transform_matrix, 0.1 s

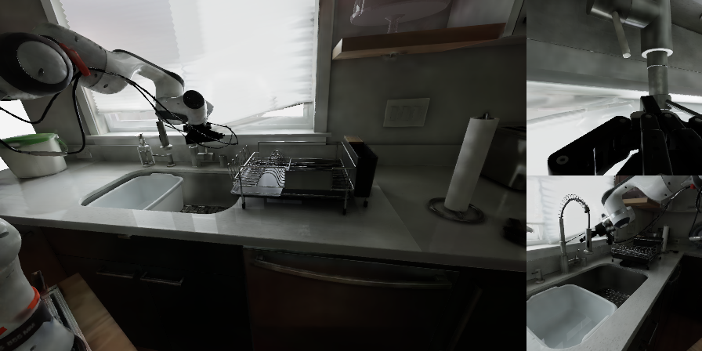R 747 300 207, 49 71 -50, -82 58 1, 1. Camera 103 -605 417, 72 57 -40, 60 -80 -5
matrix: -0.296 -0.817 0.495 0.747 -0.401 0.576 0.712 0.300 -0.867 0.012 -0.498 0.207; gripper: 0.001

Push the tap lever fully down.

matrix: -0.287 -0.820 0.495 0.785 -0.414 0.572 0.708 0.323 -0.864 -0.002 -0.504 0.183
